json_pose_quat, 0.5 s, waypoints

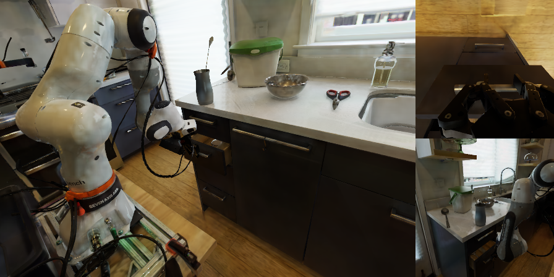R 483 137 -235, 33 0 -95, 0 100 0, 52. Camera -89 -562 369, 61 61 -50, 65 -75 -13
{"arm": {"position": [0.483, 0.137, -0.235], "rotation": [0.165, 0.002, 0.986, -0.001], "gripper": 0.052}}

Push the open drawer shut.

{"arm": {"position": [0.550, 0.137, -0.244], "rotation": [0.229, 0.004, 0.974, 0.001]}}
